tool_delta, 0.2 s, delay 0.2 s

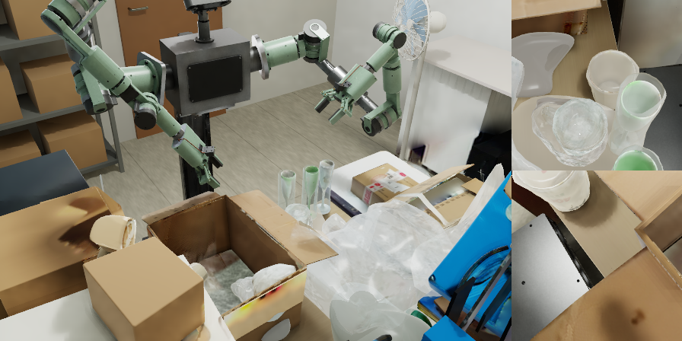R -115 876 1249, 55 83 12, -6 18 -98, 74. L 218 744 1394, -69 65 -31, -41 0 91, 73. Camera 1188, 0 56 83, 100 0 0

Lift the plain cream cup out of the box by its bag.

R499509490496500502501 L500500500500500500503
